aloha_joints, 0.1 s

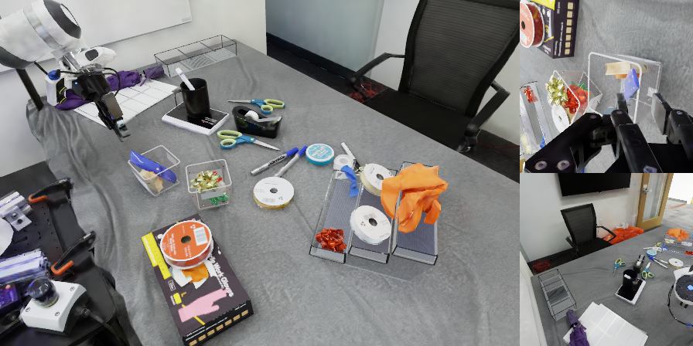R joints 21 11 13 -144 -49 118 63, 367 85 131, 8 -70 -71, -10 70 -70, 30. Camera 234 -709 631, 42 61 -67, 80 -60 -4
[0.368, 0.185, 0.226, -2.511, -0.849, 2.063, 1.102, 0.34]

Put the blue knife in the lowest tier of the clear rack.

[0.365, 0.194, 0.232, -2.506, -0.824, 2.059, 1.087, 0.34]
